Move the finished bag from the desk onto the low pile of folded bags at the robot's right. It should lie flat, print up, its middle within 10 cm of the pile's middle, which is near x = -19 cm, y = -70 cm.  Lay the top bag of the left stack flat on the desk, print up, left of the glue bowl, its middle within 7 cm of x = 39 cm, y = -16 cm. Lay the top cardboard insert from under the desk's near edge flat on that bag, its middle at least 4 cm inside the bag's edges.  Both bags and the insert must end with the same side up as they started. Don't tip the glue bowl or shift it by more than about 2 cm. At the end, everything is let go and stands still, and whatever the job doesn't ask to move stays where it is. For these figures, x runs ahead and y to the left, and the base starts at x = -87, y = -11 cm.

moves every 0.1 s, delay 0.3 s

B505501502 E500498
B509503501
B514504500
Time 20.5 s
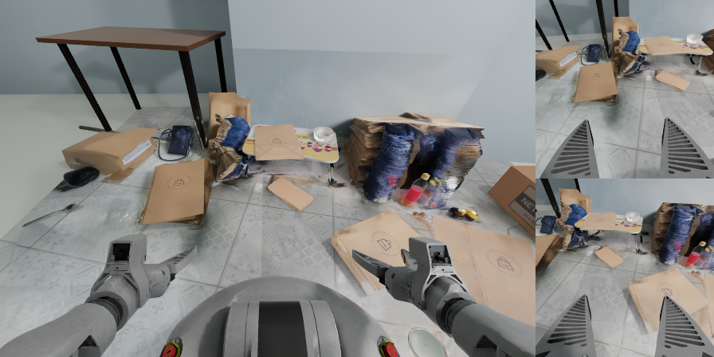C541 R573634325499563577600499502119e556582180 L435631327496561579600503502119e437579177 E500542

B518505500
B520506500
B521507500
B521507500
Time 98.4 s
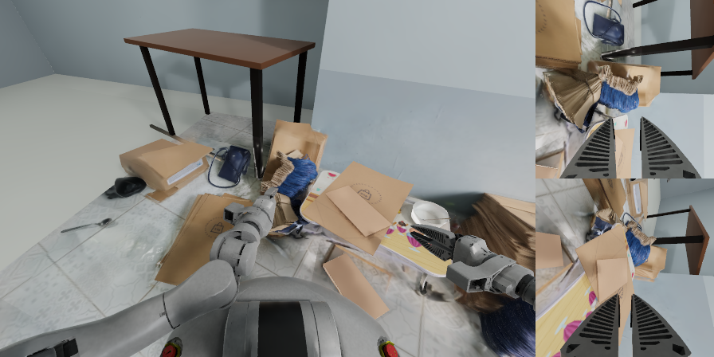C542 R615645352468541586486409539019e612581209 L506640385528540587512408538043e415593267 E500541

hold
hold
hold
hold
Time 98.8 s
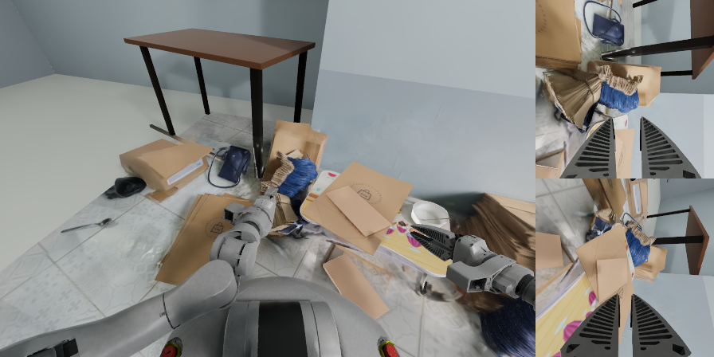C542 R615645352468541586486409539019e612581209 L506640385528540587512408538043e415593267 E500541

hold
hold
hold
hold
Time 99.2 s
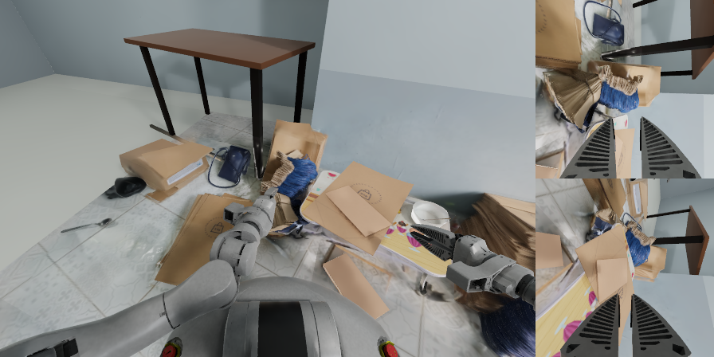C542 R615645352468541586486409539019e612581209 L506640385528540587512408538043e415593267 E500541

done
